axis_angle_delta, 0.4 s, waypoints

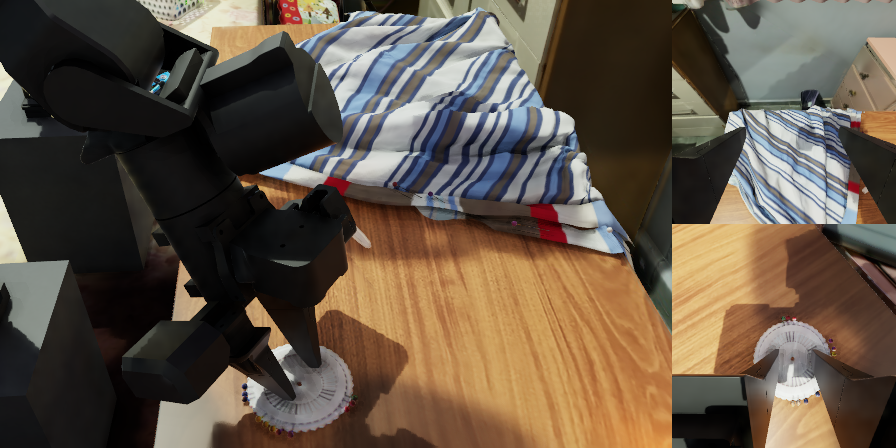R 264 -246 19, 40 -29 -87, -57 -82 1, 29. L 352 163 288, 78 -2 -62, -1 -100 2, 86. Camera 269 -542 406, 6 76 -65, 100 -7 1

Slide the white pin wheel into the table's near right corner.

right position: -2.4 -3.3 -0.2; rotation: -0.39 0.77 0.50 0.7; gripper: 2.8
left position: 0.0 0.0 0.0; rotation: 0.35 -0.89 -0.29 0.1
